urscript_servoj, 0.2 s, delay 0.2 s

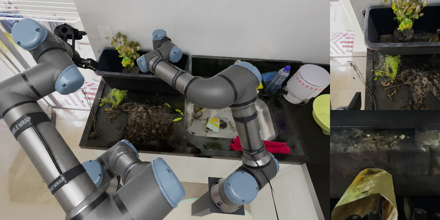R joints -50 -131 -67 -77 91 40, 643 64 103, -7 -4 -100, 0 -100 4, 33. L joints -45 -52 -109 -86 70 42, 372 359 443, 50 2 -86, -2 -100 -3, 88. Camera -159 -3 993, 54 3 -84, 7 -100 1
servoj([-0.8703, -2.2836, -1.1623, -1.3518, 1.5870, 0.6901]) # right
rq_move(159) # right
servoj([-0.7867, -0.9110, -1.9079, -1.4940, 1.2226, 0.7336]) # left
rq_move(0) # left

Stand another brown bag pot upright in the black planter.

servoj([-0.8708, -2.2615, -1.1030, -1.4296, 1.5870, 0.6908]) # right
rq_move(157) # right
